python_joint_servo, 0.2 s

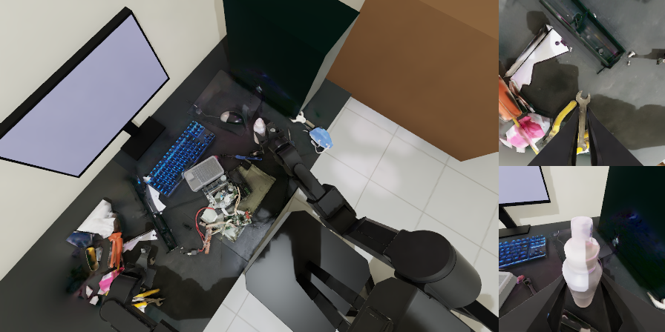R joints -19 6 -7 -89 -1 -7 41, 564 -329 139, 89 -25 -38, -27 -96 0, 45. L joints 56 -29 -29 35 21 -72 -63, 561 349 65, 9 -9 -99, -90 -43 -5, 11. Camera 381 -26 961, 15 -19 -97, -78 -63 0
right.servo_j([-0.330, 0.103, -0.127, -1.554, -0.014, -0.125, 0.713])
right.gripper.move(0.045)
left.servo_j([0.978, -0.508, -0.508, 0.610, 0.363, -1.260, -1.108])
left.gripper.move(0.011)

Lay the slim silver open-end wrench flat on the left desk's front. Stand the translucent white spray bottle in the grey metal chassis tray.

right.servo_j([-0.291, 0.087, -0.092, -1.721, -0.007, -0.117, 0.800])
right.gripper.move(0.000)
left.servo_j([0.815, -0.587, -0.395, 0.861, 0.634, -1.061, -1.398])
left.gripper.move(0.000)
